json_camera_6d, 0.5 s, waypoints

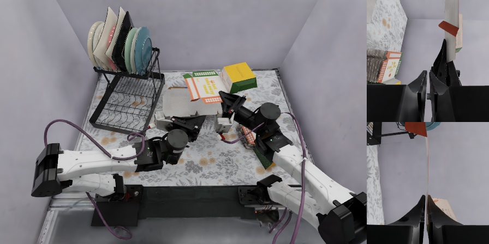R 136 -100 678, -79 -53 31, 9 -60 -80, 2. L 62 -15 657, 37 -71 60, 10 -61 -79, 4. Camera 849, -2 -52 -86
{"right": {"position": [0.136, -0.100, 0.678], "rotation": [-0.606, 0.604, -0.518, 0.088, -0.597, -0.798], "gripper": 0.002}, "left": {"position": [0.062, -0.015, 0.657], "rotation": [-0.922, -0.354, 0.157, 0.100, -0.610, -0.786], "gripper": 0.004}}

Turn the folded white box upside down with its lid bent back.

{"right": {"position": [0.135, -0.099, 0.680], "rotation": [-0.610, 0.597, -0.521, 0.082, -0.606, -0.791], "gripper": 0.000}, "left": {"position": [0.060, -0.017, 0.655], "rotation": [-0.924, -0.345, 0.167, 0.084, -0.607, -0.790], "gripper": 0.004}}
